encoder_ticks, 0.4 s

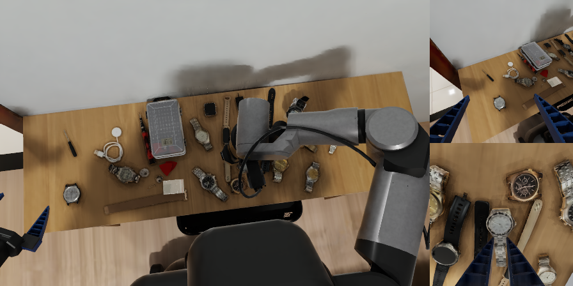R joints -87 -48 92 -104 98 -67 -22, 338 -90 29, 0 0 -100, -19 98 0, 18. L joints 35 41 69 -130 -73 -80 -58, 243 407 261, 74 -31 -59, -38 -92 1, 101. Camera 151 8 1031, 22 -3 -97, -13 -99 0
1056,1499,3099,865,3165,1290,1795,18,2447,2511,2833,566,1217,1141,1390,101

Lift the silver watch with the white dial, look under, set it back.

1071,1522,3109,881,3184,1300,1804,7,2447,2511,2833,566,1217,1141,1390,101
